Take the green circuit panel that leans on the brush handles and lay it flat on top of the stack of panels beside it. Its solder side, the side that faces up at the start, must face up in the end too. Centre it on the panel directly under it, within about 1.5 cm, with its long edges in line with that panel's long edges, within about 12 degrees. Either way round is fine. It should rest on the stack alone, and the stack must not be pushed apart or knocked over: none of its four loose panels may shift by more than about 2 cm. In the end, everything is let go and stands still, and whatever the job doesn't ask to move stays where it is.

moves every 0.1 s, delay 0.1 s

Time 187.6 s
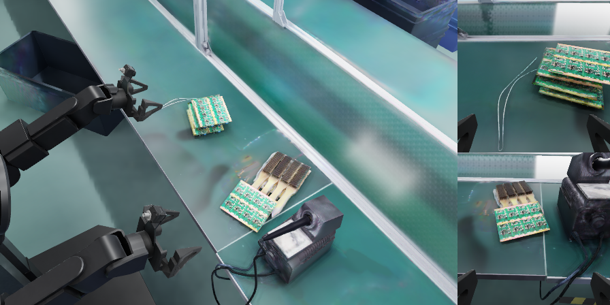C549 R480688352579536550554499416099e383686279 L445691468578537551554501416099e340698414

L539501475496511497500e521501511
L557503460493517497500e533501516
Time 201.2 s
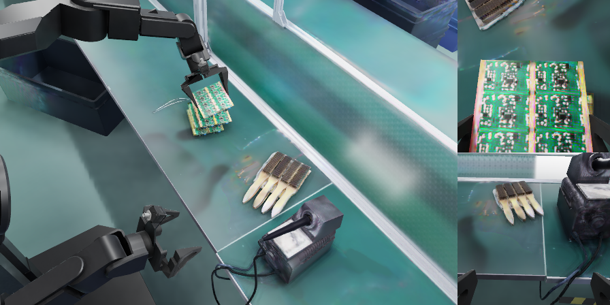C549 R480688352579536550554499416099e383686279 L489694464537574443409518464097e412619474

L495516498501500502490
L494516498
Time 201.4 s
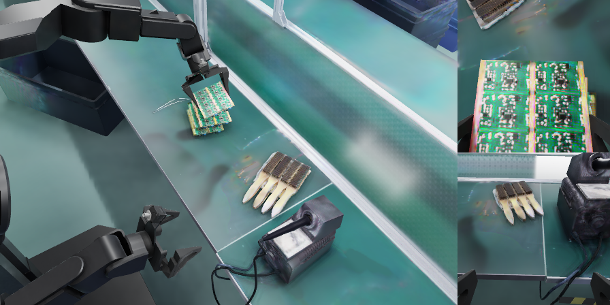C549 R480688352579536550554499416099e383686279 L490695465537574444409518464097e412619474

L494515497
L495515498
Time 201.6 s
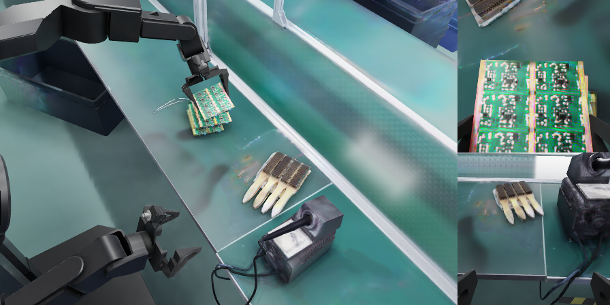C549 R480688352579536550554499416099e383686279 L489696465537574444409518464097e413620473

L494515498
L494513498
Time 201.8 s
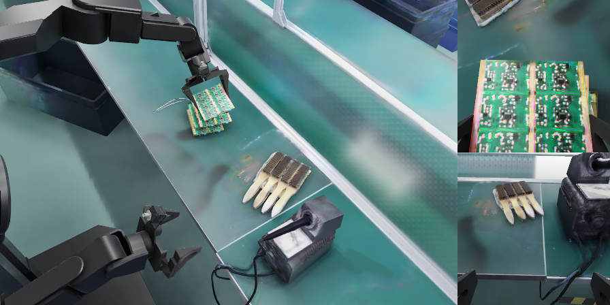C549 R480688352579536550554499416099e383686279 L490696465537574444409518464097e413620473

L494511498
L494511498
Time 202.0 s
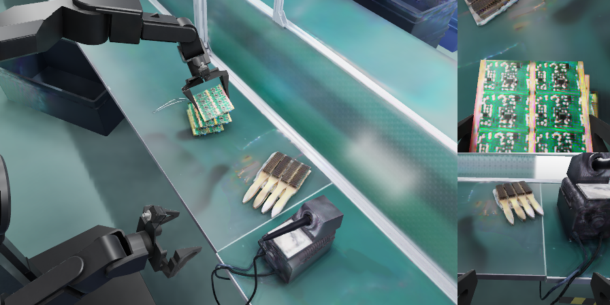C549 R480688352579536550554499416099e383686279 L489697464537574444409518464097e413620473

L494510498
L494510498
L495508498
